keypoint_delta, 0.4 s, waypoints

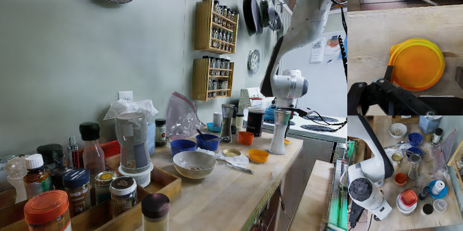R 552 302 878, -3 100 -1, -74 -3 -67, 87. Camera 314, 0 21 98, 100 -2 0

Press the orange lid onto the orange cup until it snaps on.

R505506501477498476537504528
